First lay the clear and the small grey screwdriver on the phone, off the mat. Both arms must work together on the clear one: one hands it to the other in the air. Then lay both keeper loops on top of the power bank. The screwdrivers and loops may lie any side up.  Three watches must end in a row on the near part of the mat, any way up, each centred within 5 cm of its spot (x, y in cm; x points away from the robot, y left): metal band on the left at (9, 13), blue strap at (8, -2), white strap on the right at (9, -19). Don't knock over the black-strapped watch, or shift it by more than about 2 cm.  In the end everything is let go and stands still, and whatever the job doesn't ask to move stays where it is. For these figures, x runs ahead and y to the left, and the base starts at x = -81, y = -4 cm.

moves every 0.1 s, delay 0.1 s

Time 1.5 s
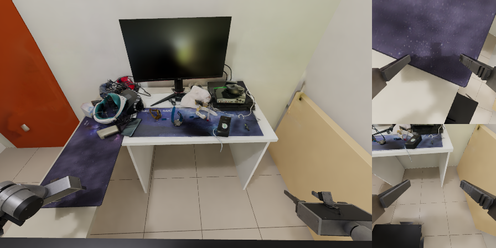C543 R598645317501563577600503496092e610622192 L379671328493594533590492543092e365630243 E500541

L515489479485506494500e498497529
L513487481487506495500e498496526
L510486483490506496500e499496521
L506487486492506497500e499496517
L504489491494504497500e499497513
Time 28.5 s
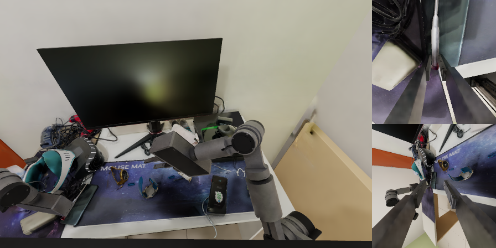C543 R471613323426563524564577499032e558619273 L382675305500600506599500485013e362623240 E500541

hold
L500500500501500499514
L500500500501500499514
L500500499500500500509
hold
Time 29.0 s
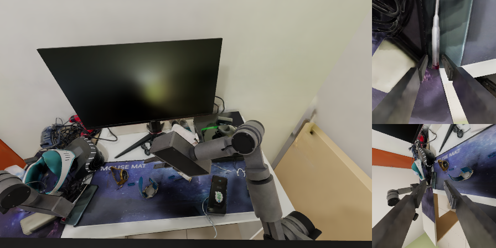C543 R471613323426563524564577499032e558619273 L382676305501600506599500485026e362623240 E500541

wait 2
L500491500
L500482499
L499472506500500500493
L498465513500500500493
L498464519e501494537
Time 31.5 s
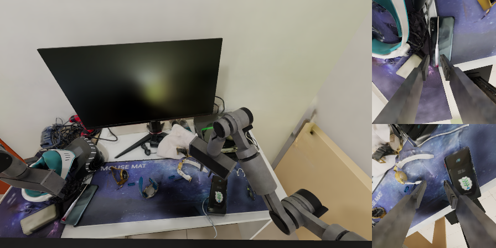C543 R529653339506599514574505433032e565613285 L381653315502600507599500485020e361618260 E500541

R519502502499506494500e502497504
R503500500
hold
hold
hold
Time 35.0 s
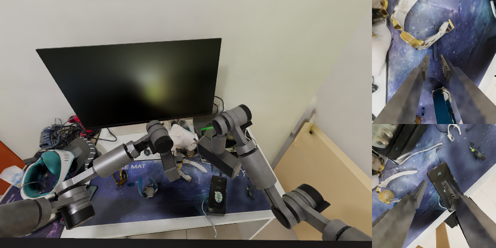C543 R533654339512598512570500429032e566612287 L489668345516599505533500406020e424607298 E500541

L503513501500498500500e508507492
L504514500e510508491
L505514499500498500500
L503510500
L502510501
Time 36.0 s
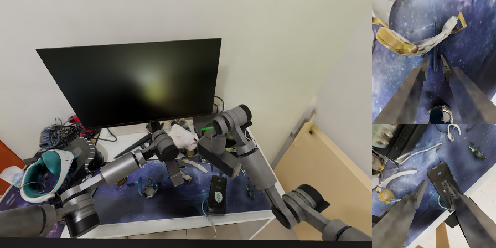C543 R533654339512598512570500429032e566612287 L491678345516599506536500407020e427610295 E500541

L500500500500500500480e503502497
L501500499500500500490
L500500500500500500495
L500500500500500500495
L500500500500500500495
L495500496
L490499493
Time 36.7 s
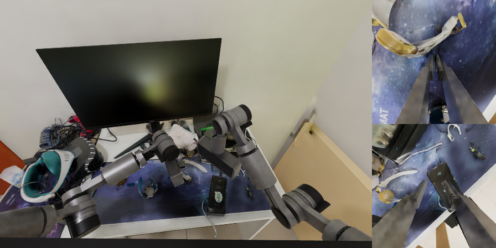C543 R533654339512598512570500429032e566612287 L492677345517598506535500406007e427611294 E500541

L489498491
L490499493
L485489490
L477478486
L475467496
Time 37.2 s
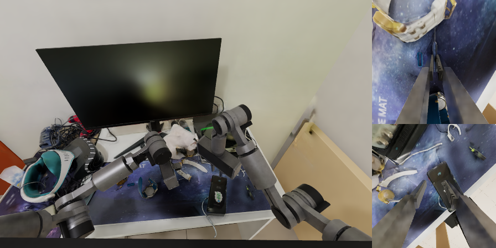C543 R533654339512598512570500429032e566612287 L484672339516598506535500406007e422613293 E500541

L477458508e494490511
L478453515e496484515
L478454514
L478456514
L479457514
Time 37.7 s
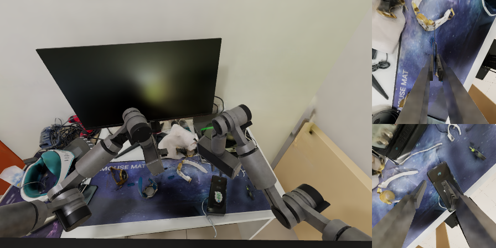C543 R533654339512598512570500429032e566612287 L472649345516599506535500406007e417608298 E500541

L485468510
L490478507
L494489503
L498496502
hold
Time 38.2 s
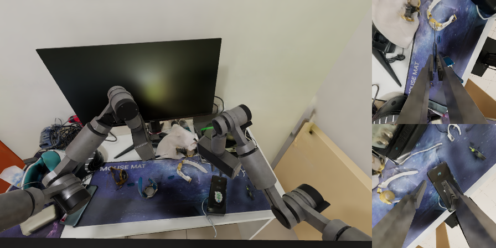C543 R533654339512598512570500429032e566612287 L467639348516598506536500407007e415603302 E500541

hold
L496504499499498499495e497505497
L482513496498491497495e487515490
L463525491496482496495e474529479
L445535485495474496495e464537468
L430539477495468497495e456541456
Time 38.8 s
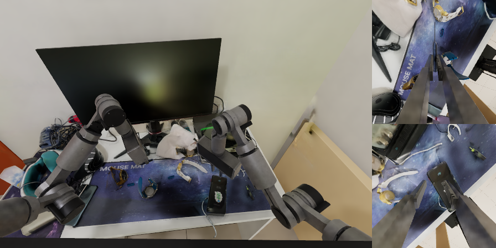C543 R533654339512598512570500429032e566612287 L454647345520598506557493418007e405612293 E500541

L417539469496465499495e451539447
L411534463497465502495e450532440
L411525458498466504495e452522439
L417515457500470506495e456514441
L430507461501476507495e463506449
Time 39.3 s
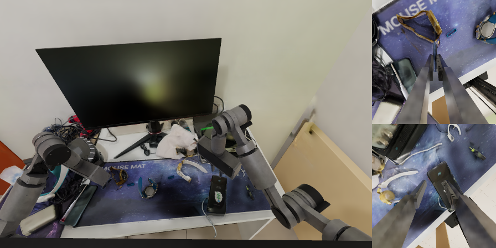C543 R533654339512598512570500429032e566612287 L409661327511598514595494468007e383626268 E500541

L447501469502483506495e472501461
L469499481501490504495e484499476
L488500492500496501495e494499492
L498500499
hold
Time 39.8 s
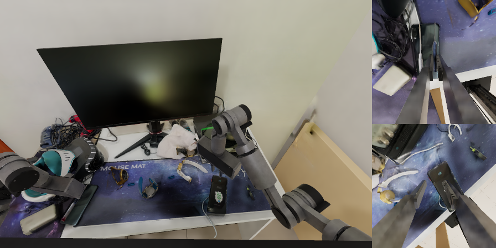C543 R533654339512598512570500429032e566612287 L394662318503599516599499485007e373627254 E500541

hold
hold
L498506500
L497512500
L498513500
L498513500
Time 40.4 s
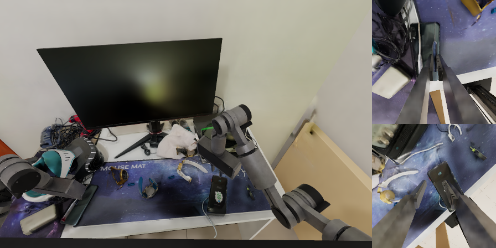C543 R533654339512598512570500429032e566612287 L394665318503599517599499485007e372628252 E500541

L498513500
L498514500
L498514500
L498511499
L499511499
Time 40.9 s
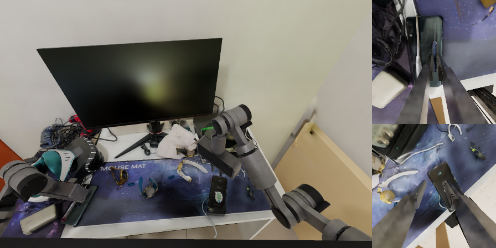C543 R533654339512598512570500429032e566612287 L393672318504599516599499485007e372629248 E500541

L499513500
L499510500
L500504500
hold
L500500500500500501514
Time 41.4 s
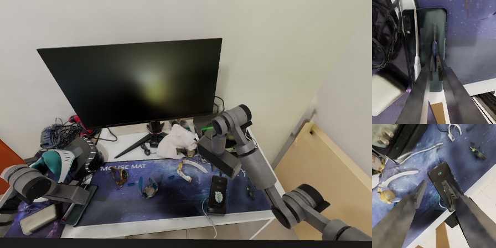C543 R533654339512598512570500429032e566612287 L392675318503599516599499485007e372629246 E500541

L500500500500500501514
L500500500500500500508
hold
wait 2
L500492499
L500485497
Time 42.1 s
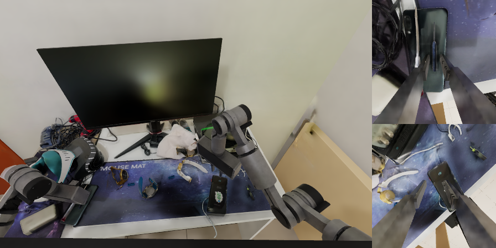C543 R533654339512598512570500429032e566612287 L392674318502599516599500485019e372629247 E500541

L500474498500500500521
L500466498500500500521
L499464500501500500512
L499466500e505496524
L500474501e507497521
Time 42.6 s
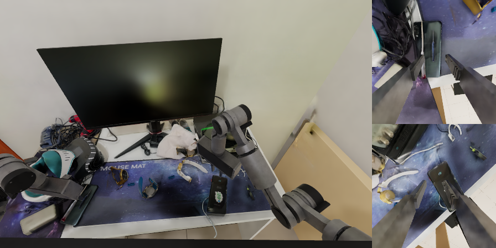C543 R533654339512598512570500429032e566612287 L391658317502599516599501485040e372627255 E500541

L501482501
L500492501
L500498501
hold
hold
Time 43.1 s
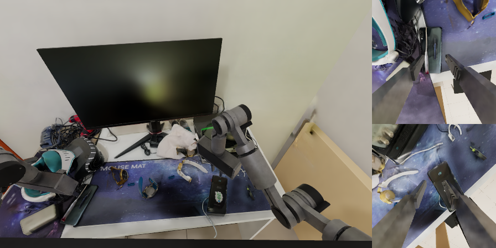C543 R533654339512598512570500429032e565612288 L391653317502599517599501485040e372626259 E500541

B502504504
B504509509
B505513512
B507516512
B507517513
B507517514
B507517514
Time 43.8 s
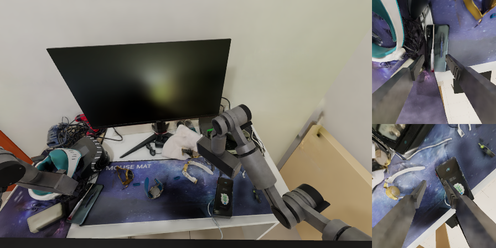C543 R532652341512598512571500430032e565610289 L391652318502599517599501486040e373624259 E500541

B507517514
B507516514
B507516514
B507516514
B507517514
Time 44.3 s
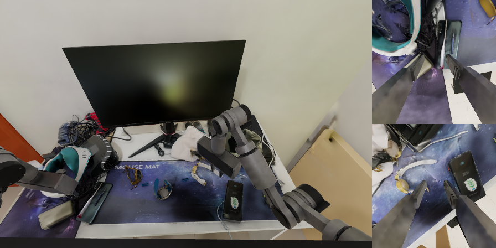C542 R534654342512598513571500430032e567611290 L392653318502599517599501487040e375626260 E500541

B508517513
B508517513
B508517513
B507517514
B507517514
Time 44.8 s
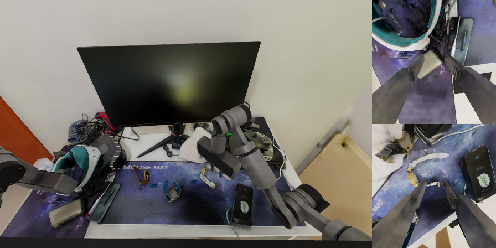C543 R532653342512598513571500430032e565611290 L390653318502599517599501486040e373625260 E500541

B507516514
B507516514
B507516514
B507516514
B507517514
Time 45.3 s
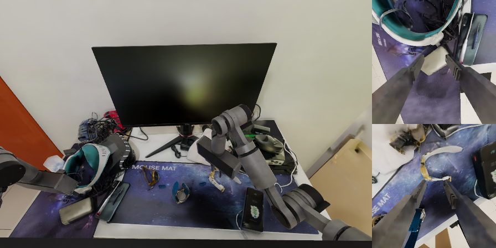C543 R530653342512598513572500430032e564611291 L389653317501599517599501487040e372625259 E500541

B507517514
B508517514
B508517514
B508516513
B507516513
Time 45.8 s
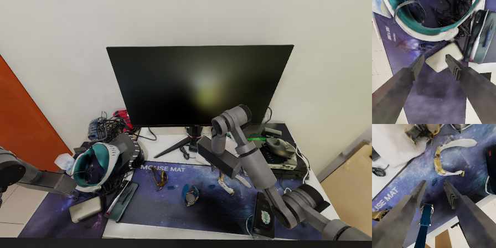C543 R530656341512598512571500430032e563613289 L388655318502599517599501486040e370628260 E500541

B507516514
B507517514
B507517514
B507517514
B507517514
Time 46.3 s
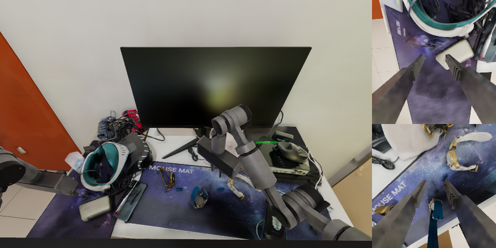C543 R530653339512598512571500429032e563611288 L388653317502599517599501485040e370625259 E500541

B507516514
B508516514
B506512509
B504507505
hold
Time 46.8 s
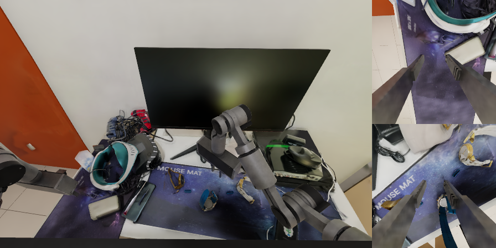C543 R529656344512598513571500430032e563614292 L387656320502599517599501487040e370628262 E500541

hold
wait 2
R499501500500501500500e499499500
R495502500500505501500e497498500
R489504499500509503500e494497500
R483506498499513504500e492497499
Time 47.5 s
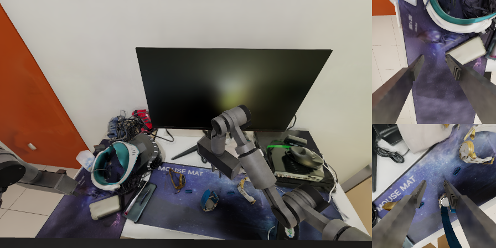C543 R529658343512599512565501424032e562614292 L388656320502599517599501486040e370628262 E500541

R479508497499516504500e490495499
R476509496499518505500e488495498
R474509494499520505500e488495497
R472509492498521505500e487494497
R472510492498521505500e487494497
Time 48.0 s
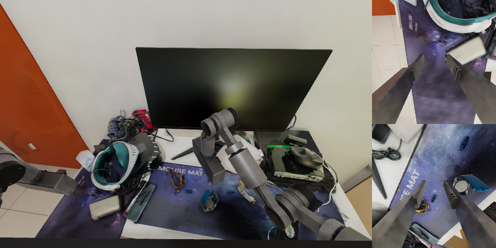C543 R516662341507600506534504406032e556611291 L388656320502599517599501486040e370628262 E500541

R473510491498521504500e487494497
R475509490497519503500e488494497
R478508491497517503500e489495497
R482506492498514502500e492497497
R487505493499510502500e494498498
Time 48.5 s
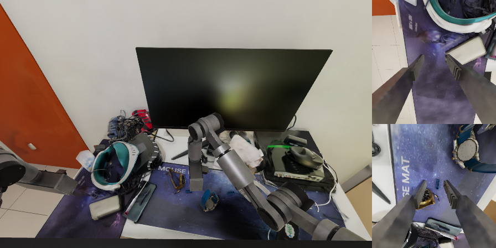C543 R504667336502600501500501400032e551609290 L388656320502599517599501486040e370628262 E500541

R492503496499506501500e497499498
R497502498e498499500
hold
hold
hold
